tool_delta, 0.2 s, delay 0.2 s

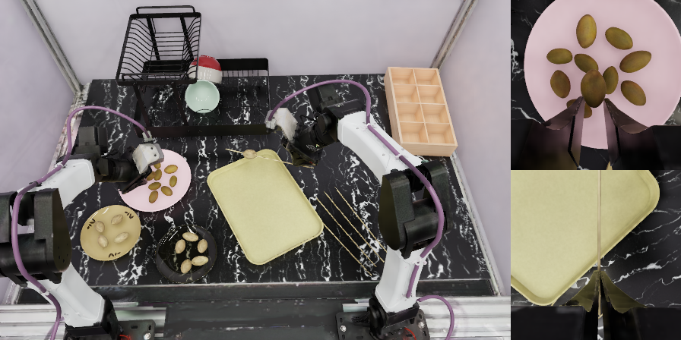R 92 826 538, -56 82 16, 27 0 96, 2. L -309 890 531, 49 74 45, 46 22 -86, 20. Camera 956, -1 85 53, 100 1 0

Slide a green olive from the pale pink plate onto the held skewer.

R500500500500500500498 L625489538520530580498
